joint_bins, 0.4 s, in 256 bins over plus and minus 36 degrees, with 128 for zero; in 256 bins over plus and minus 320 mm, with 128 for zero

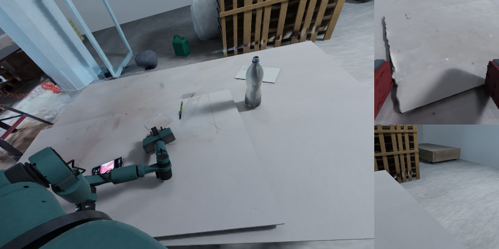R joints 103 -89 71 136 -30 -39 -158, 560 -413 315, 100 0 2, 0 -100 -1, 86. L joints -100 -63 127 -103 55 92 -106, 575 622 13, 50 79 -36, 84 -54 0, 53. Base. Head 37 52. Camera 296 28 647, 45 53 -72, 56 -79 -23

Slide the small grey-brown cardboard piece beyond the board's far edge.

128 128 128 128 128 128 128 255 128 128 128 128 128 128 128 154 131 135 127 128 128
